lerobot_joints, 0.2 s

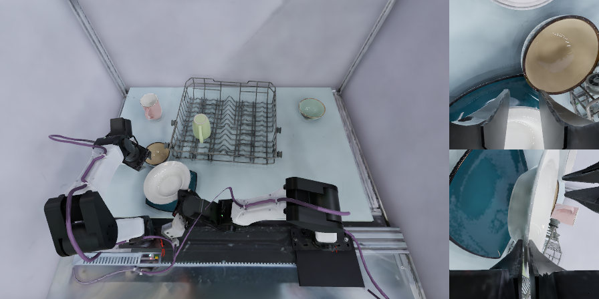R joints 84 111 60 20 16 -75, 138 190 107, 37 79 -49, 30 39 87, 3. L joints 9 75 50 -43 -8 -52, 270 343 105, 35 18 -92, 85 -48 23, 30. Camera -119 12 855, 51 2 -86, 1 -100 -2
{"right_j1.pos": 83.6, "right_j2.pos": 110.8, "right_j3.pos": 60.3, "right_j4.pos": 19.8, "right_j5.pos": 16.2, "right_j6.pos": -74.7, "right_grip.pos": 4, "left_j1.pos": 9.3, "left_j2.pos": 75.0, "left_j3.pos": 50.5, "left_j4.pos": -43.1, "left_j5.pos": -7.5, "left_j6.pos": -51.8, "left_grip.pos": 36}

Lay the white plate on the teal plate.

{"right_j1.pos": 83.6, "right_j2.pos": 110.8, "right_j3.pos": 60.3, "right_j4.pos": 19.8, "right_j5.pos": 16.2, "right_j6.pos": -74.5, "right_grip.pos": 0, "left_j1.pos": 9.3, "left_j2.pos": 75.0, "left_j3.pos": 50.5, "left_j4.pos": -43.1, "left_j5.pos": -7.5, "left_j6.pos": -51.8, "left_grip.pos": 37}
